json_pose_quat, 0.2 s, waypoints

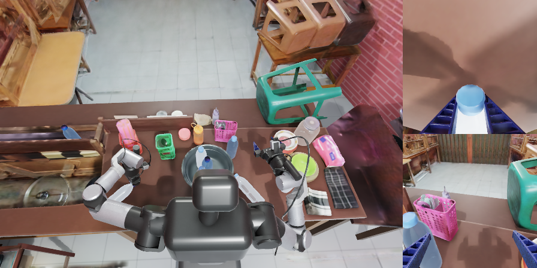R 444 -322 275, 94 25 -24, 26 -96 0, 103. L 291 441 45, -14 16 -98, -74 -68 0, 33. Camera -159 10 1339, 52 1 -85, -2 -100 -2
{"right": {"position": [0.444, -0.322, 0.275], "rotation": [0.081, -0.781, -0.105, -0.610], "gripper": 0.103}, "left": {"position": [0.291, 0.441, 0.045], "rotation": [0.043, -0.910, 0.401, 0.098], "gripper": 0.033}}

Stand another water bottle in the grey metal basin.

{"left": {"position": [0.325, 0.465, 0.089], "rotation": [0.030, -0.941, 0.329, 0.072], "gripper": 0.015}}
